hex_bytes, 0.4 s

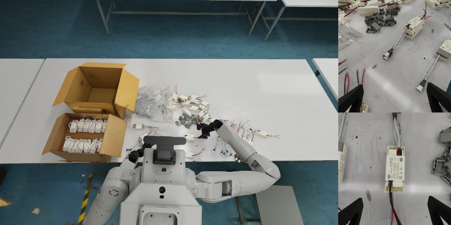R 274 1289 539, -57 82 1, 0 -1 100, 79. L -83 1262 419, 70 48 54, 61 0 -79, 78. Camera 1428, 2 87 50, 100 -2 0

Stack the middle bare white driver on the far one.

done
